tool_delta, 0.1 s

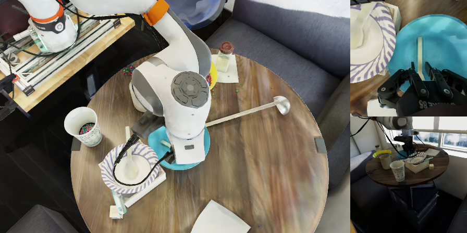R 18 748 269, -4 100 2, 60 0 80, 34. Camera 786, 0 89 46, 100 0 0

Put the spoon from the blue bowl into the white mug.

R501501499500499503466
